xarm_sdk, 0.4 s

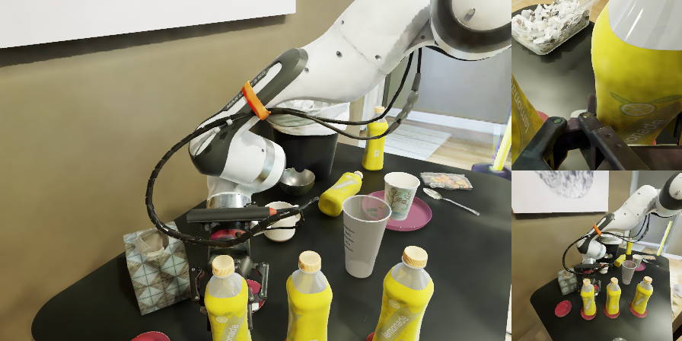R 505 349 96, -58 61 -54, 73 69 0, 61. Camera 219 573 564, 61 -65 -46, -75 -66 -5
arm.set_servo_cartesian([504.6, 348.8, 95.6, 179.6, -57.4, 133.8])
arm.set_gripper_position(587)

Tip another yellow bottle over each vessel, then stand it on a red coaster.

arm.set_servo_cartesian([507.6, 351.1, 93.0, 179.7, -58.3, 133.3])
arm.set_gripper_position(206)
